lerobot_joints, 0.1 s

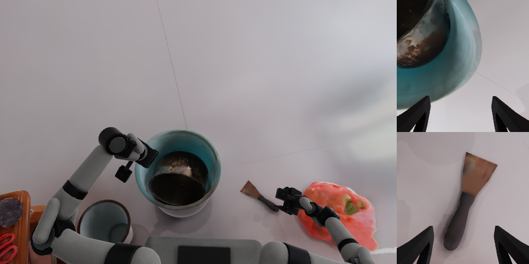R joints -10 76 -37 -91 16 -17 -40, 375 -322 129, 26 55 -79, 96 -27 12, 58. L joints -45 65 -20 -121 -68 -87 -45, 439 238 444, 39 3 -92, 47 86 23, 59. Camera 41 33 1373, 47 1 -88, 5 -100 1
{"right_j1.pos": -9.5, "right_j2.pos": 76.3, "right_j3.pos": -37.4, "right_j4.pos": -90.5, "right_j5.pos": 16.1, "right_j6.pos": -16.8, "right_j7.pos": -39.8, "right_grip.pos": 65, "left_j1.pos": -45.3, "left_j2.pos": 64.6, "left_j3.pos": -20.0, "left_j4.pos": -121.2, "left_j5.pos": -68.2, "left_j6.pos": -87.0, "left_j7.pos": -44.8, "left_grip.pos": 66}

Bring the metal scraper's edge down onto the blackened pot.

{"right_j1.pos": -6.3, "right_j2.pos": 71.7, "right_j3.pos": -36.2, "right_j4.pos": -85.8, "right_j5.pos": 20.5, "right_j6.pos": -15.0, "right_j7.pos": -37.3, "right_grip.pos": 65, "left_j1.pos": -45.5, "left_j2.pos": 65.1, "left_j3.pos": -20.0, "left_j4.pos": -121.6, "left_j5.pos": -68.3, "left_j6.pos": -86.4, "left_j7.pos": -45.0, "left_grip.pos": 65}
